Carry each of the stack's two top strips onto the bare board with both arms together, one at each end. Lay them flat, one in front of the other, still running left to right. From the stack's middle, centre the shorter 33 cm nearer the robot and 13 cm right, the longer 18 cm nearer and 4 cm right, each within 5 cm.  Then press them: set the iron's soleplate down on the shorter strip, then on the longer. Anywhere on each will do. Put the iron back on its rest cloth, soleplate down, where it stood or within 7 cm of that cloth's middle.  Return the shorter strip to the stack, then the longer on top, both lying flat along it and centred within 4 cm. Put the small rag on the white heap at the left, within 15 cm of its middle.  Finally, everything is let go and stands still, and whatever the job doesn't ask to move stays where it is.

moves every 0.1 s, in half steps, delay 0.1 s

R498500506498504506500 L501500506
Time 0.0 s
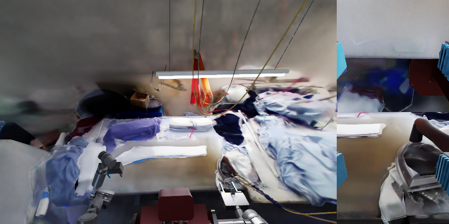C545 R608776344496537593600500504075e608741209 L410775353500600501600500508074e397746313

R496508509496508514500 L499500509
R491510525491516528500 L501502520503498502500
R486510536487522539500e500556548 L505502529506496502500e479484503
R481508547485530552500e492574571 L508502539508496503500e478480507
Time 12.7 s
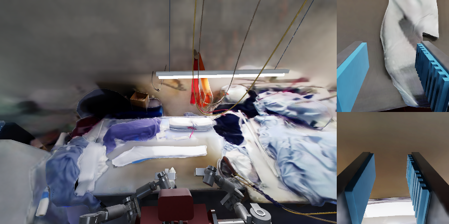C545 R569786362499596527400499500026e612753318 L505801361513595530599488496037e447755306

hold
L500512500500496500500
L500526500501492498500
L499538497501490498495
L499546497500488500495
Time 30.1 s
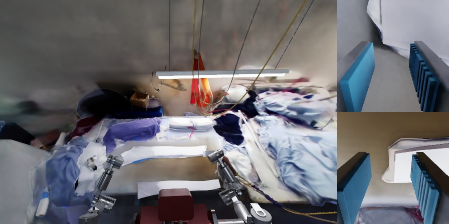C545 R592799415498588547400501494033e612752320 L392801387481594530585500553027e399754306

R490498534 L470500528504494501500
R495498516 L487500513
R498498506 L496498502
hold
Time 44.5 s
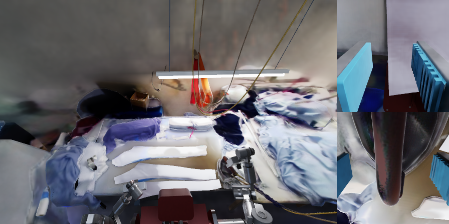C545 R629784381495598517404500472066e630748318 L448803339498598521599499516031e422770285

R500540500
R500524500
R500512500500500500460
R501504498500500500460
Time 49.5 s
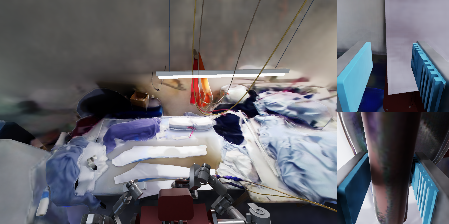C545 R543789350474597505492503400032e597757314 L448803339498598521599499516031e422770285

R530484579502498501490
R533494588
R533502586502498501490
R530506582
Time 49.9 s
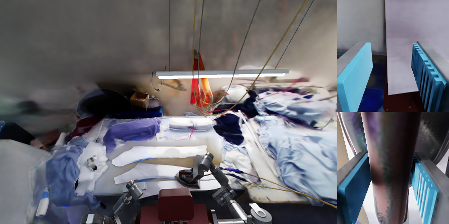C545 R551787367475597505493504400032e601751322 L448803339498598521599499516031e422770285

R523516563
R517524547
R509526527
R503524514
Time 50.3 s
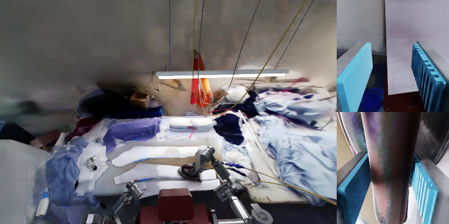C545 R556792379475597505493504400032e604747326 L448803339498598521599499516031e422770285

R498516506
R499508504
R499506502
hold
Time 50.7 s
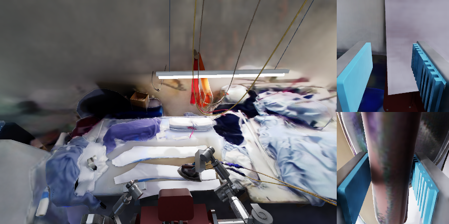C545 R556795380474596506493504400032e604747326 L448803339498598521599499516031e422770285

hold
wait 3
R499490502
R499480502
R510462499
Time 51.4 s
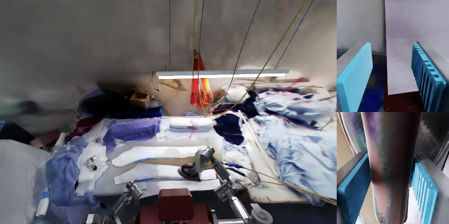C545 R556794380474596506493504400032e605747326 L448803339498598521599499516031e422770285

R519446503502502501490
R542446506502514501490
R564452504500522500490
R579468504498534499490
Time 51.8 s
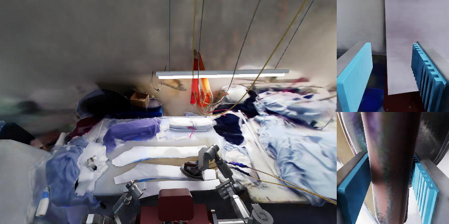C545 R563784380475596507486503401032e608745327 L448803339498598521599499516031e422770285

R587482506497544498490e522514488
R589492506497546498490e518516483
R586496504497550498490
R589498503497550498490
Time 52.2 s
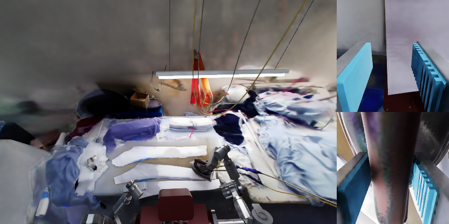C545 R582781380480597512454502411032e614747325 L448803339498598521599499516031e422770285

R590498504498550499490
R589498506497552498490
R590496504497550498490
R589498503497548498490
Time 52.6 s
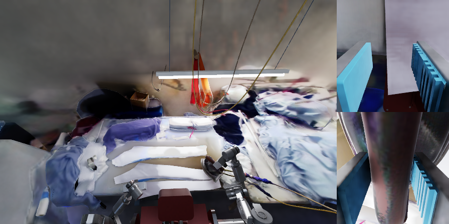C545 R601781381486598516424500435032e620748322 L448803339498598521599499516031e422770285

R590502504497546498490e519502493
R590512504498536499490e521504490
R590520504498530499490
R573530502498522499490
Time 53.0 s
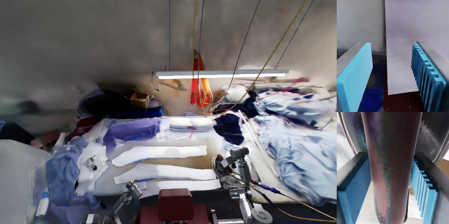C545 R620783381493598516408500462032e625749320 L448803339498598521599499516031e422770285

R556538503500514500490
R532538502
R513534502
R505520503
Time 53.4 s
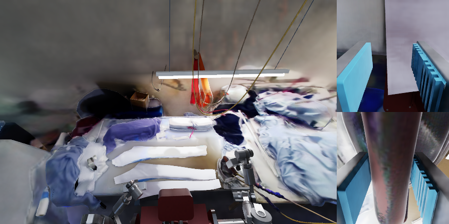C545 R630791381494599516405500470032e630750316 L448803339498598521599499516031e422770285

R502508504
R502504501501500498531
R500500500500500500531
R500500500500502500520
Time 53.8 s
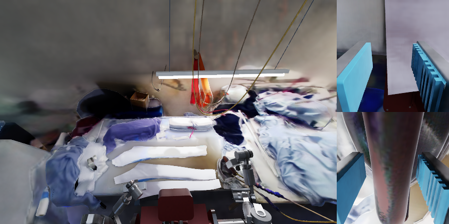C545 R631792382495598518404500470052e630751315 L448803339498598521599499516031e422770285

hold
hold
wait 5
R500490500
R499478497
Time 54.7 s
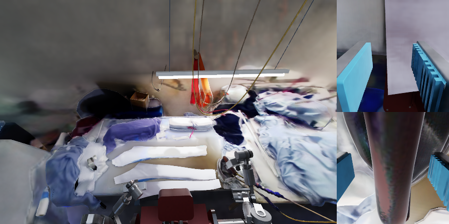C545 R631792382495598518404500471062e630751316 L448803339498598521599499516031e422770285

R496458495
R495440492
R485442479506504502492
R475452462511506502492
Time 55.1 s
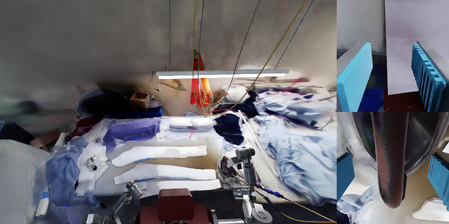C545 R630782380495598519404501472060e629750317 L448803339498598521599499516031e422770285

R462476437513512502482
R451492421518516502484
R446518417518514505485
R450536422518516505488
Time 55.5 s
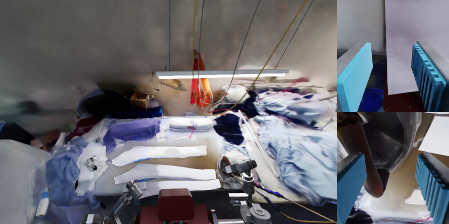C545 R621777366496595532402502482038e624758308 L448803339498598521599499516031e422770285

R458558429515514503494
R462578437512510503500
R467580445511510502500
R471576450509510501500e453516348
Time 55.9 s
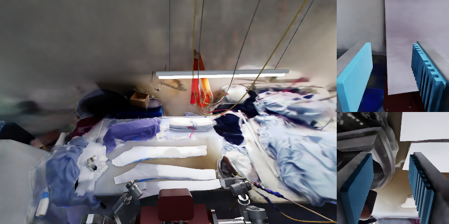C545 R612790352497590543400501492029e618770281 L448803339498598521599499516031e422770285

R479554462506506502500e458504392
R486536474
R493516488
R498504496
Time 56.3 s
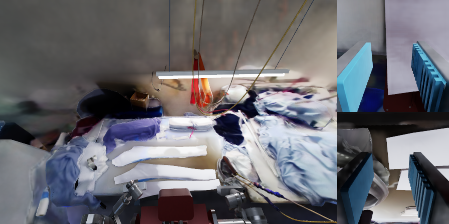C545 R608800346498588547400500496029e611771260 L448803339498598521599499516031e422770285

hold
hold
R501506510 L498506503
R501512520 L497510505
R500524536502500501493 L493520510500498500495
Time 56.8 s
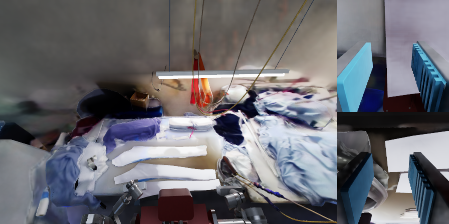C545 R608802347498588547400500496029e611771260 L448804340498598521599499516031e422770285

R501536550503498499493 L491530513498496499495
R499536542501498498495 L492532509
R500532529e490502512 L494530506
R500520514 L496520502
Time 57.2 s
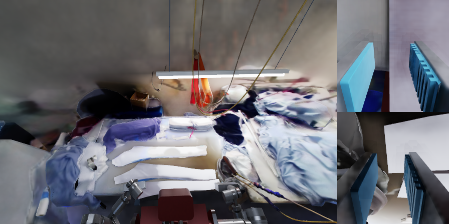C545 R608809355498588547400501495022e611772263 L447810342498598521598498518027e420770283

R498512503 L498512499
R499506502500500500479 L500506500500498500473e507502493
R500502500500500500479 L500502500500498500473e510502495
R500500500500500500492 L498502499500500500492
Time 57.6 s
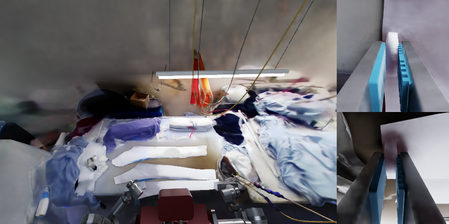C545 R607811357497588548400500495008e610772263 L447812343498598521598498518008e419771282

R500500500500500500492 L500500500500500500492
R503500499500500500492 L500500500500500500492
hold
hold
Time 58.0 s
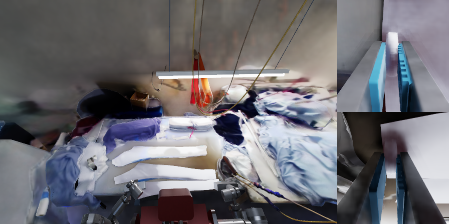C545 R607811357497588548400500495008e610772263 L447812343498598521598498518008e420771281

hold
hold
R499490502 L499490502
R498480503 L499480502
R495464511 L495462511
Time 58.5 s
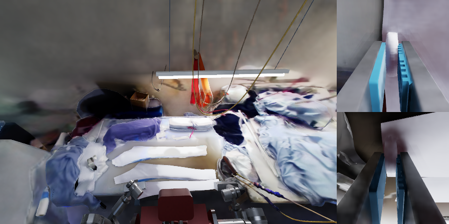C545 R607810357497588547400500495008e610772265 L447811342498598520598498518008e420771283

R491452518 L491448518501500503492
R479456543500498500492 L478454541
R466466566 L467464565
R455478588 L456476586504500501492
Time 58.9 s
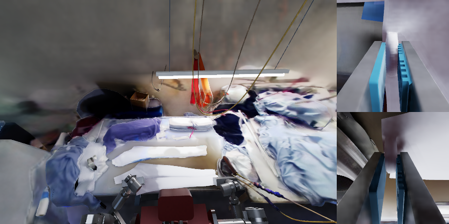C545 R603801364497588547400500494008e608772277 L443802349497598520598499518008e421767291

R449488600e457482596 L448488598
R446490605e456474593 L444492600504498501492
R443490606 L445492603
R445490607 L444492604504498501492
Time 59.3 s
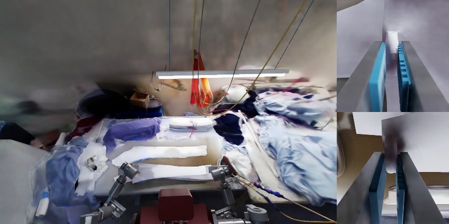C545 R592799385497588547400500494008e600767297 L432800370497597523598499518008e415760303

R445492607502498501492 L444492604506498502492
R446494605 L445494603
R446494605 L445494603504498501492
R446498601 L447500599507498500492
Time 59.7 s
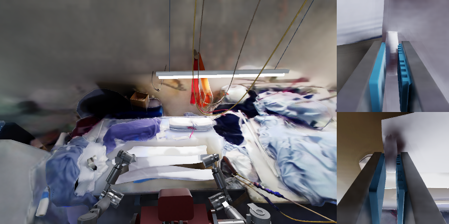C545 R581799408497588547400500493008e594757315 L421799392496597526598499519008e410749315

R448504598 L449506593
R458518580 L461518575
R468526563 L470526561
R482532536 L482530538
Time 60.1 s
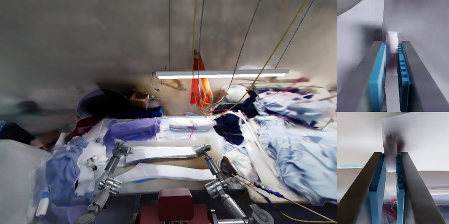C545 R570802427496588547400499493008e588742328 L411803410495596528598499520008e410735325

R490528520 L491528521
R496524507 L496522507
R497514501 L499512502
R499504502500498500514 L501504503502500501514
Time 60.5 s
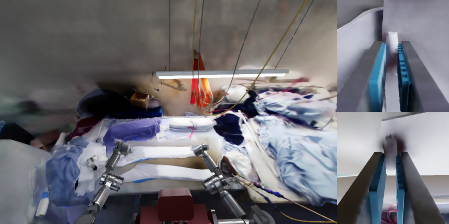C545 R568808431496588548400499493008e585736332 L409809414495596528598499520008e412729329

R500500500500498500514 L502500501502500501514
R500500500500500500505 L500500500500500500505
hold
hold
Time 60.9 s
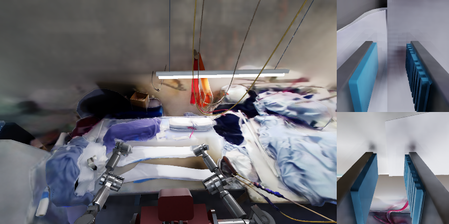C545 R569808431496588548400500493022e585736332 L408809414495596528598500520022e412729329

hold
hold
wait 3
R503490495 L498490496
R505480492 L497480493
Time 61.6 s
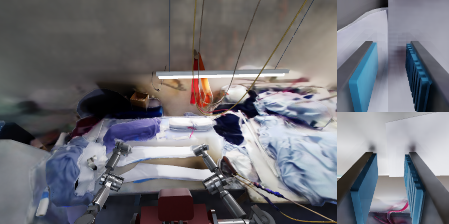C545 R569807431496588548400499493022e585737331 L408808414495596529598499520022e412730328

R515472469498502499500 L495472475502498501500
R527464448 L490468457502494501500
R540478421499504502500 L483482434502490501505
R549488403 L482492421502488501505
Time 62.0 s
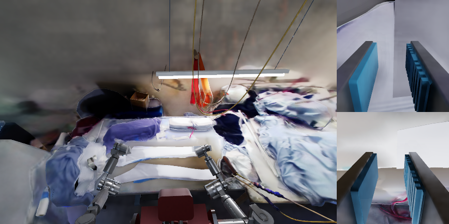C545 R573800423497588548400499494022e590746325 L407801408494595530597499522024e407739322

R554498392498506499500e546572425 L480502413502486501505
R556498388498506499500e546562422 L481502411503486502500
R556502388498504499500 L480504410503486502500
R556504388498506499500 L481506411503486502500
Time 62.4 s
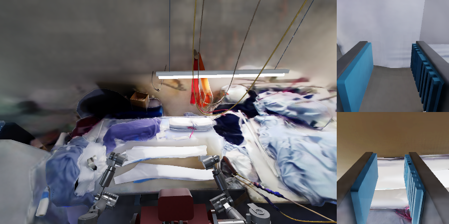C545 R584798400498588548400499497022e598761309 L403800390490594532595499532030e403753307

R554506387498506499500 L481510411502486501500
R553508389 L481510411502486501500
R549510399500504500500 L482510417503488502500
R547510406499506502500 L483510424503490502500
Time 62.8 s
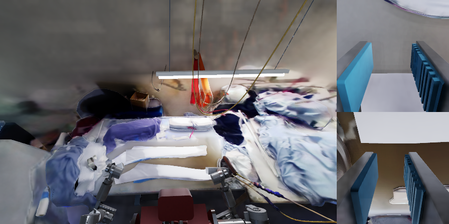C545 R595799376500588548400500501022e604770290 L399802371485593533591499542030e401762292

R532506433 L487508446502492501500
R520506458 L493506467
R510502480e491502480 L498502484
R503502495e488502497 L501502496
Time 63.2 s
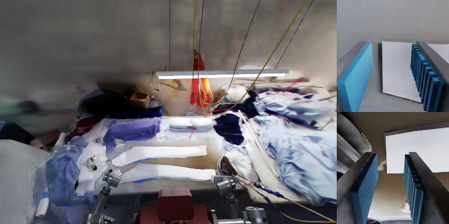C545 R602800363501588547400499503022e607772278 L397803361483593534589499546030e400766283

hold
hold
hold
R500506507 L498506496500498500500
R501514517 L497510493
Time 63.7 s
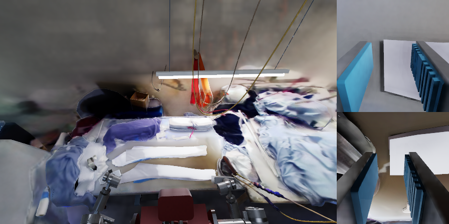C545 R603801363501588547400500503022e606772277 L397803360483593534588499547030e400766282

R501526532 L499520490500498500500
R502536542501500498500 L498528484498496499500
R503536533 L499528487
R502532523 L501528491
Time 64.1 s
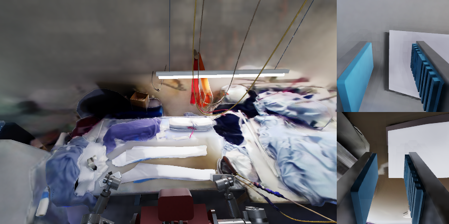C545 R603807370502588547400500503022e606772279 L396808358483593533587499549030e401768279

R501520510 L499520494
R501512503 L498512499e513506492
R500506500500498500478 L500506500500500500470e513504494
R500502500500498500478 L503502499501498498470
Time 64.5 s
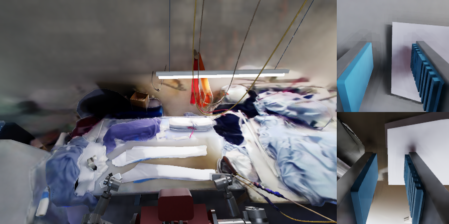C545 R603811372501588547400500503015e606772279 L396811357483593533587499549019e402769276

R500500500500500500492 L500500500500500500492
R500500500500500500492 L500500500500500500492
R502500501500500500492 L500500500500500500492
hold
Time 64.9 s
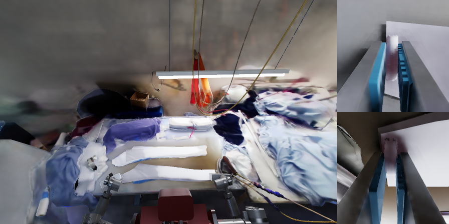C545 R602811372501588547400500502008e607772279 L397811357483593533587499549008e403769276

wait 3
R500490500 L500490500
R499480502 L500478500
R498462511 L497462508
R497448519 L496448514
R492454549501498498492 L491454532502498501492
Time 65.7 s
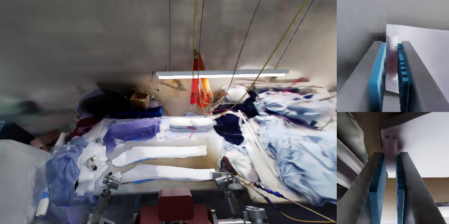C545 R602805373501588547400500502008e606771284 L397806358483593532587499549008e402767280

R487464575501496498492 L486464548
R482476598500494500492 L483476563502496501492
R478486615500494500492 L481486573500492500492e507474562
R477488619502494501492e476452592 L481490576501492498492
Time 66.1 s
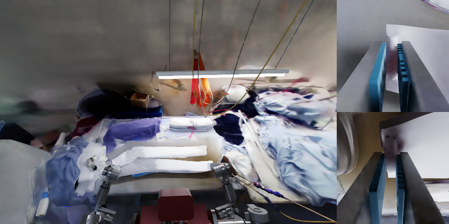C545 R599799391500588547400500499008e605765301 L394799369482593532586499551008e401763292

R477492619500494500492e475444589 L483492577503494499492
R476496613500494500492 L482498575502494501492
R478500610502494501492 L482502572500494500492
R482516591 L486518558500494500492
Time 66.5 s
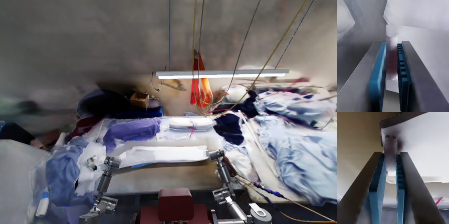C545 R594799416497589546400500494008e601754320 L390799386480593532584499555008e403756304

R486526572503498499492 L489530546
R493534541 L493536526
R497534519 L496534514
R500526507 L497524505
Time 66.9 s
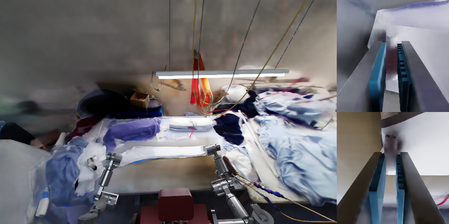C545 R591806429496588548400500493008e598744329 L388806394480593532583499556008e403752309

R499512502 L499514502
R499504502500500500514 L498506499500498500514
R500502500498500499514 L498502499500498500511
R500500500500500500505
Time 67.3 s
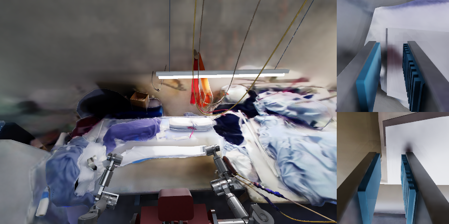C545 R591808430497588547400500493019e598744329 L388808395479593532582499557019e404752309

hold
hold
hold
hold
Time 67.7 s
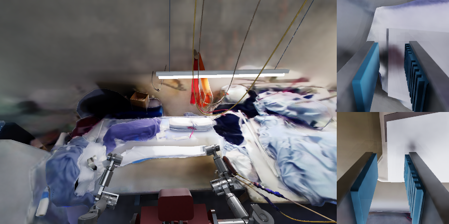C545 R591808430497588548400500493022e598744329 L387808395479593531582499557019e403752309

hold
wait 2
R500488500 L500488500
R500476500 L500474500
R504456486 L503456485
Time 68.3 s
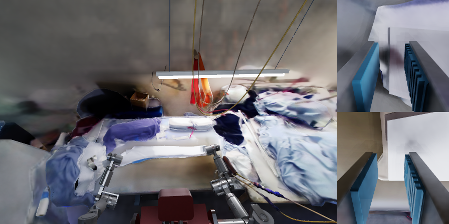C545 R591807430497588547400500493022e598744329 L387807394479593531582499557019e403753308

R507440471 L505440470
R510438440498500499512 L508436443500500500513
R515442414498500499512 L514440416500500500513
R517452408500500500512 L514450409500500500513
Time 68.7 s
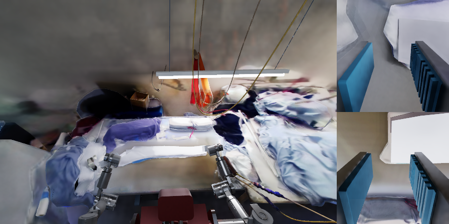C545 R593793420497588548400501492032e600749325 L389793385479593532582499557030e403754306

R518456409500500500509 L514456409500500500510
R514470435499500502506 L509470434500500500506
R506484461 L506484461
R502492482 L505492482
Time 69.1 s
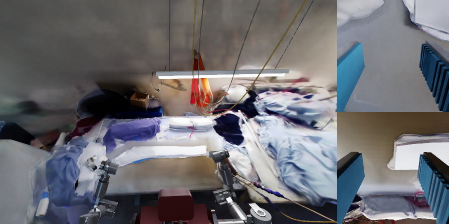C545 R596785404497588548400500492045e602756318 L391785369479593532582498557045e403759300

R501500496 L501498496
hold
hold
hold
